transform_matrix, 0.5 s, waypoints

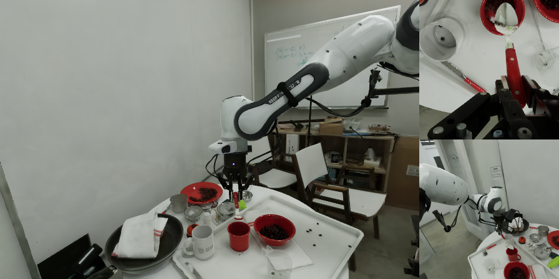R 693 -7 261, -5 12 -99, -93 -36 1, 17. Camera 398 562 642, 55 -80 -25, -83 -55 -6
matrix: 0.355 -0.933 -0.052 0.693 -0.925 -0.359 0.122 -0.007 -0.133 0.005 -0.991 0.261; gripper: 0.017

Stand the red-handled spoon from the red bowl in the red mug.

matrix: 0.357 -0.933 -0.042 0.699 -0.927 -0.360 0.104 -0.009 -0.113 0.002 -0.994 0.207; gripper: 0.000
